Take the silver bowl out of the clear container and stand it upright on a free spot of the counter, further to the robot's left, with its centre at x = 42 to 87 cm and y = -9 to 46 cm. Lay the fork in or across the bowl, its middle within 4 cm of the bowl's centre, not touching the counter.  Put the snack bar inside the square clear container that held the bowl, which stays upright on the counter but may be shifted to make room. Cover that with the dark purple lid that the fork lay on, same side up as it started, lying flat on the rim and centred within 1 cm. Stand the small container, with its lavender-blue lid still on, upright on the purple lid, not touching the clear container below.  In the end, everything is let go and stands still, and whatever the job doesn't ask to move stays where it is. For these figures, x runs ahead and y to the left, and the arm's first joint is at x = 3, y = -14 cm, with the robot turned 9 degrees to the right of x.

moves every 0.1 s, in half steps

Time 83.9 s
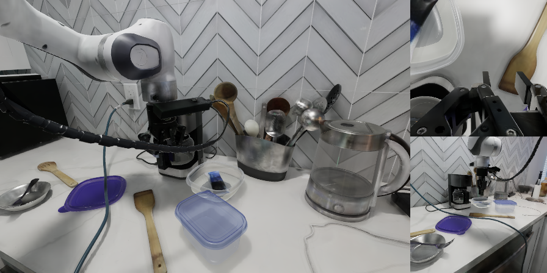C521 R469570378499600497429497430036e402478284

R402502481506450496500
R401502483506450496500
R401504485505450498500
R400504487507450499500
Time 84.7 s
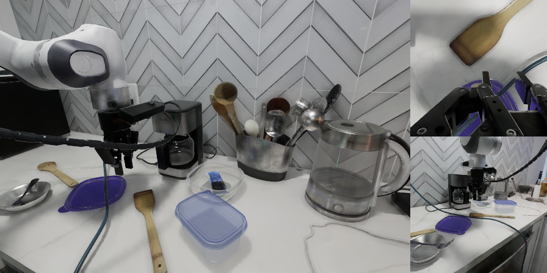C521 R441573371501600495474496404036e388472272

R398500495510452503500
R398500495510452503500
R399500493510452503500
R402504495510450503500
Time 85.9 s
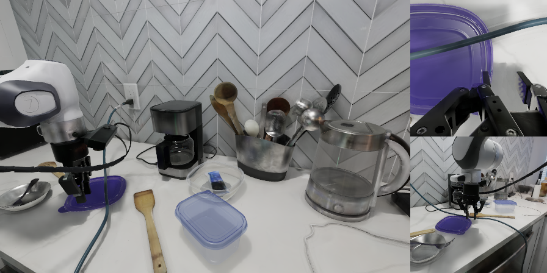C521 R415590365501600497521496402036e380470265

R493540528507500504500
R493538528507500504500
R493532528508500502500
R495524529506500501500
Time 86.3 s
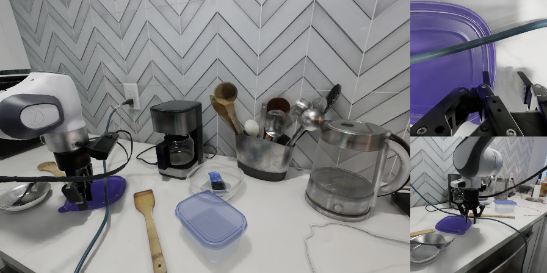C521 R415596365501600497521497402036e381471268

R493520528506500501500
R495518529506500501500
R496518527506500501500
R496516527506500501500
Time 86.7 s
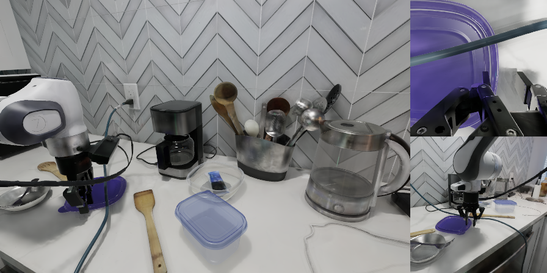C521 R415598365500600497521497402036e382471270

R496514527
R496512527
R498510526
R498506526
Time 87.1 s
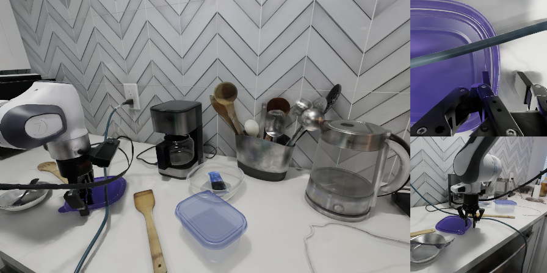C521 R414600365500600497521497402036e383471271

R498504526
R498502526
R498502526
R496502522
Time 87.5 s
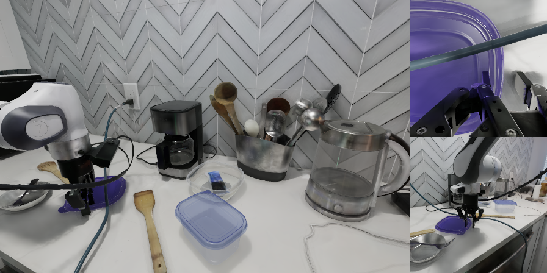C521 R415600366500600499521499402036e383471271

R497500516
R497500512
R498500508
R499500506
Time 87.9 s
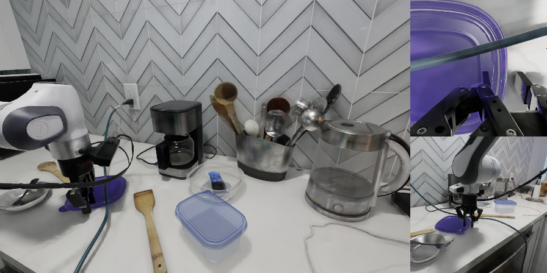C521 R414600368500600500522500402036e384471272

hold
hold
hold
hold
hold
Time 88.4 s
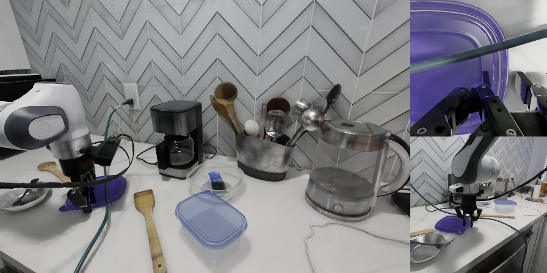C521 R414600369500600500521500402036e384472272

R499500497500502500464
R499500497500502500464
R500500496498502499468
R498502495498500499477
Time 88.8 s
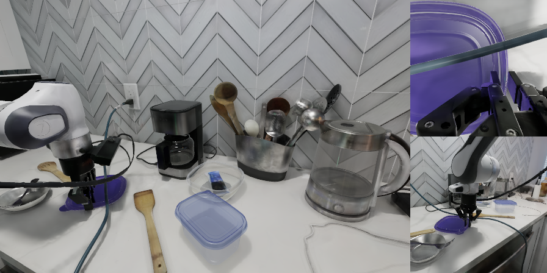C521 R414600369500600501520501402016e384472272

R498502495498500499483
R499502493498500499483
R499502493498500499483
R499502493
R499502493
R499502493
R499502493
R496500476
R495498460
R489496441
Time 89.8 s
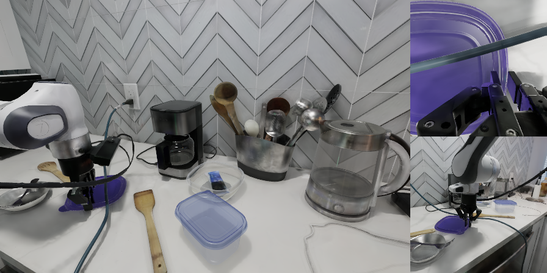C521 R414600368501600500520500402016e383471271

R485494426
R477494415
R469492409
R464492409
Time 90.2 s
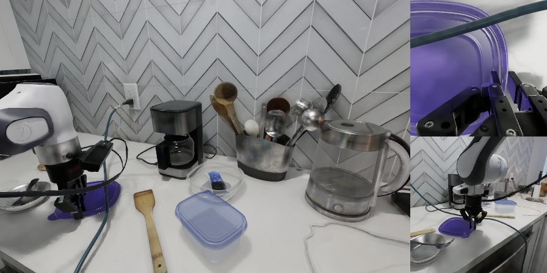C521 R412600360502600498520498402016e379470266

R500500500500500500490
R500500500
R505500513
R506500514
R506500514
R503496508503498504490
R501490503505498504490
R495490491505498504490
R492488480505498504490
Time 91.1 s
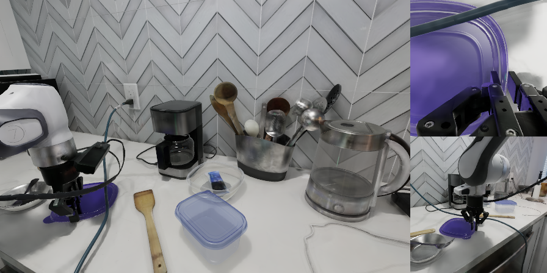C521 R411600357502600498519498402016e378470263

R486488469505498504490
R483488458505496504490
R479488452505496504490
R478488449505496504490
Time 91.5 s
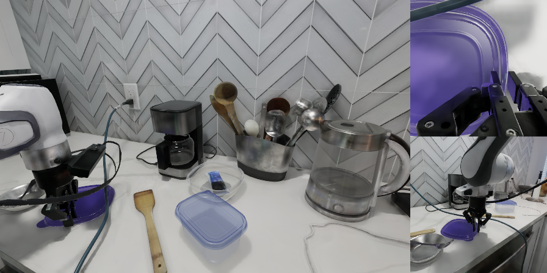C521 R409600353502600498520498402016e376470260

R478488449505498504490
R477486451505498504490
R477484451505496504490
R478482454506496505490
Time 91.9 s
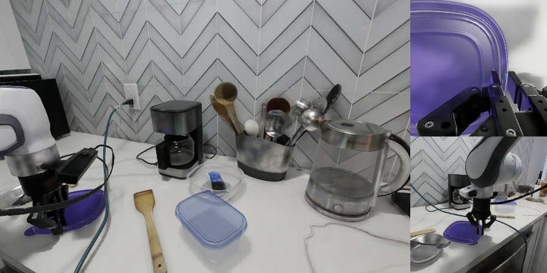C521 R407600347502600497519497402016e372470254

R481466462507496504490
R485450471507498504490
R489434481507498504490
R493424492509498504490
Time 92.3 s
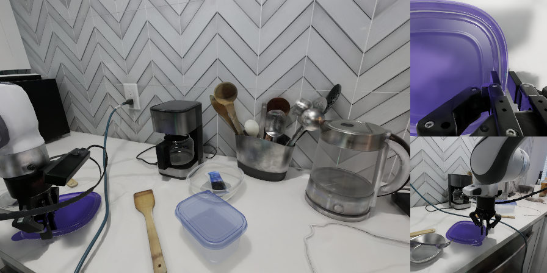C521 R405597341502600496519496402016e369471247

R498414499509496504490
R502406505509496504490
R505398509509496504490
R507394512509496504490
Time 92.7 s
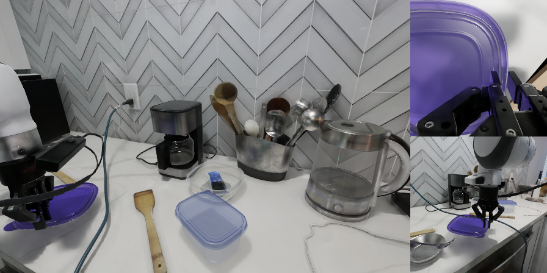C521 R406587340502600497519496402016e366472240

R505418512509496504490
R504442511507494504490
R502464510507494504490
R500474509505494504490
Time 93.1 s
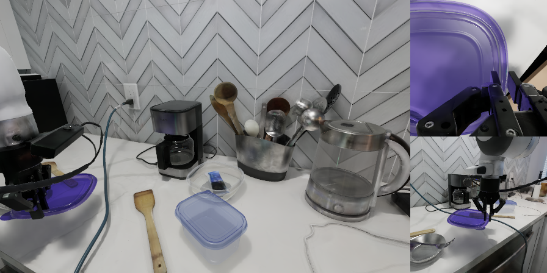C521 R406581340502600498519497402016e365473236

R501476512505494504490
R501476512505494504490
R499478511505496503490
R496484507505498503490
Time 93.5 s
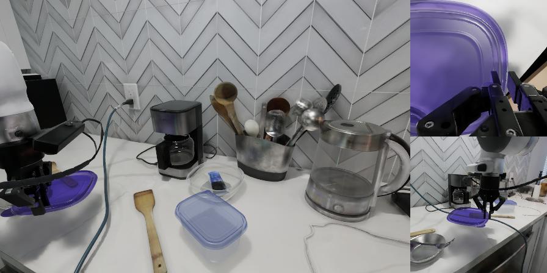C521 R407579341501600499521499402016e365473236

R494492504
R495498502
hold
R498504499
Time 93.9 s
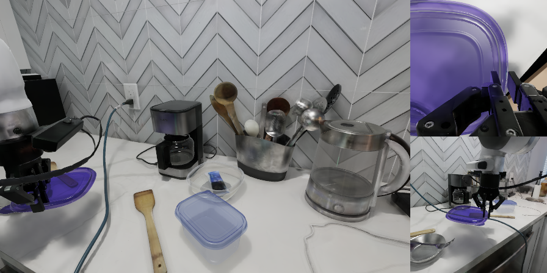C521 R406577342500600500521500402016e365474235

R499504497
R499504497
R501504498
R501504498
R501504498
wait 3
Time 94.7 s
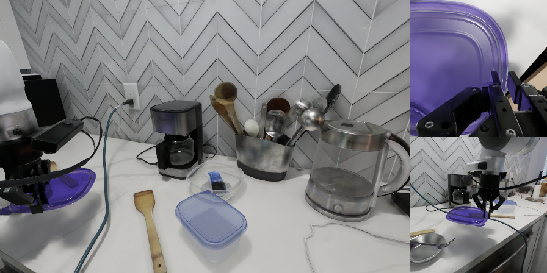C521 R406578341500600500521500402016e365474235

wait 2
R526498502500506500490
R552496503500510500490
R580494506500516500490
R600492509499518497490
R614492513497520496490
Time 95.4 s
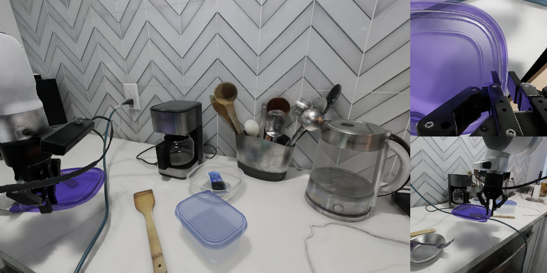C521 R414577340498600502513502401016e366473236

R621492517497518496490
R622494519495518496490
R622496519495518496490
R622496519495518496490
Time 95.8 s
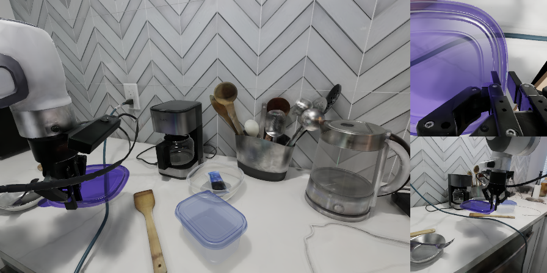C521 R428575341498600502503503400016e369471243

R623496518495520496490
R625496519494520495490
R625496517494520495490
R625496517494520495490
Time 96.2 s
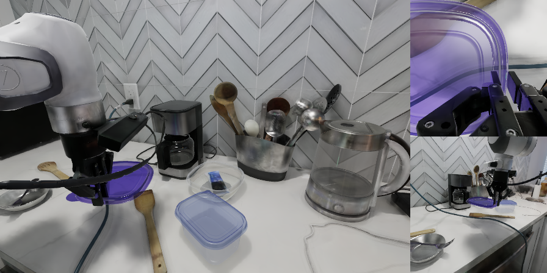C521 R443574342498600503493503400016e375470249

R624498516493522496490
R624498516493522496490
R623498513493524496490
R623498513493524496490
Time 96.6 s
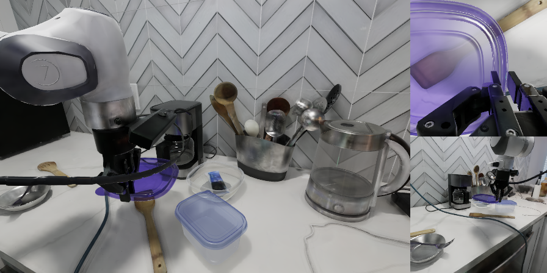C521 R458572343498600504483504401016e381470256

R621498512491524496490
R620500519490524497490
R617500524490524497490
R613502537489526499490
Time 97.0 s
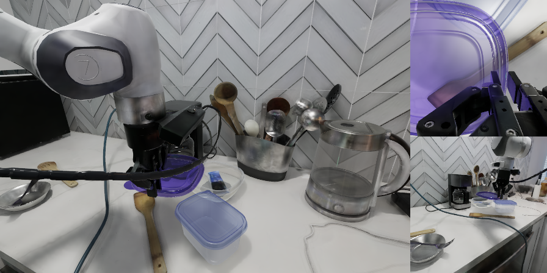C521 R473571346500600505473504404016e389471264

R608504548489526499490
R599506562490526502490
R592508572490526502490
R582510582490526502490
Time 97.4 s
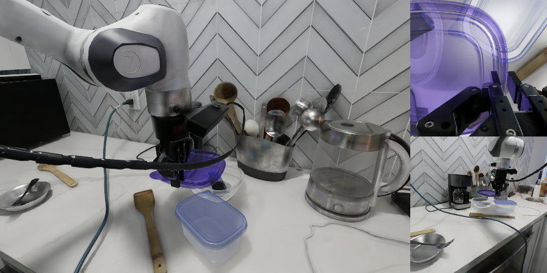C521 R484570353500600504462503408016e398474273

R574512590493526501490
R567514595493524501490
R560516601493524501490
R550532589492520503490
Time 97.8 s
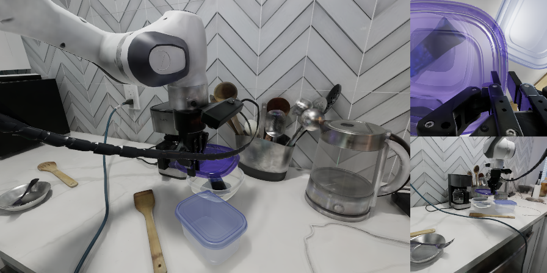C521 R493570365501600503452503412016e406479282

R541546576494518504490
R530544552494512504490
R520550532495510502490
R512548521495508502490
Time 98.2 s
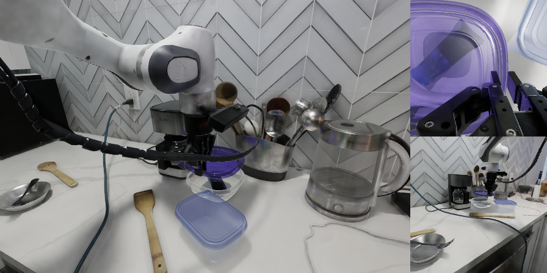C521 R496576372500600501448501414016e411483289

R506546514497506501490
R506536514
R506536514
R506534514
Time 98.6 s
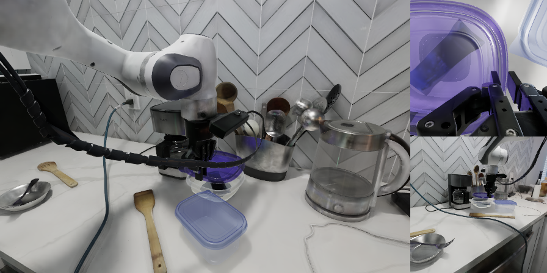C521 R496579372500600500448500415016e412485290

R505536513
R503538512
R501540512
R502540510
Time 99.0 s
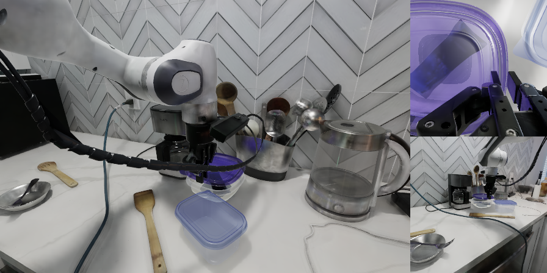C521 R497582372500600500448500415016e413485291

R500536509
R500528509
R500524509
R500520509
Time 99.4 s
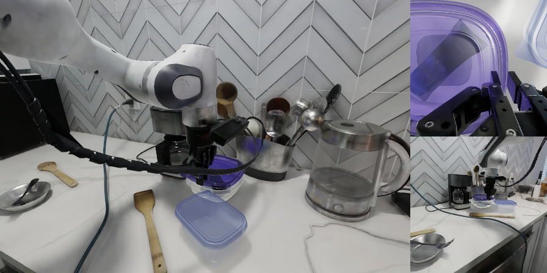C521 R497583372500600500448500415016e413486291

R500520509
R500520509
R501518507
R501512503
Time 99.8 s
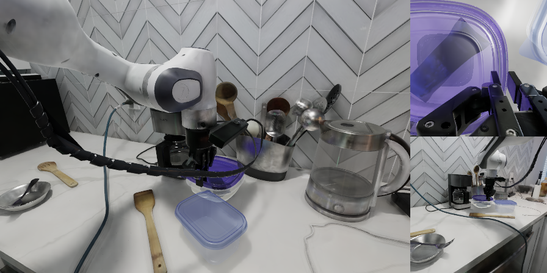C521 R496585374500600501447500415016e414486292

R503506499
hold
R504496497
R504496497
R502496496
R502496496
R502496496
R501496498
R501496498
hold
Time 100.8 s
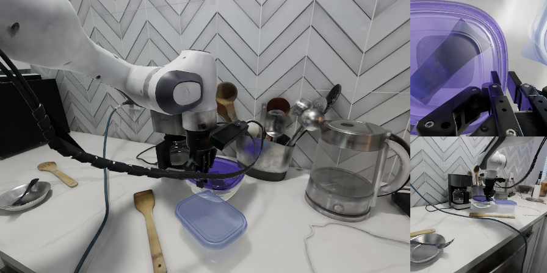C521 R496586374500600501446501416016e414487292

hold
hold
hold
hold
